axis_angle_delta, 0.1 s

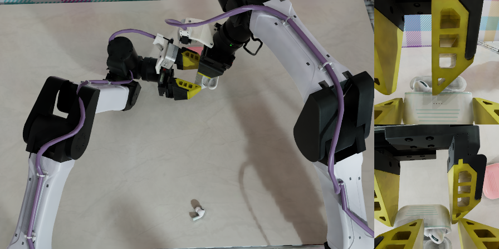R 453 -57 116, 7 42 -90, 97 -25 -4, 30. L 436 -43 90, -23 -97 2, -97 23 3, 59. Camera -10 -6 795, 42 -1 -91, -4 -100 -1

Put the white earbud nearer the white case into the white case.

right position: -0.8 -2.6 3.4; rotation: -0.94 -0.08 0.33 0.8; gripper: 2.9
left position: 0.3 0.2 0.1; rotation: -0.29 -0.57 0.77 1.1; gripper: 4.6
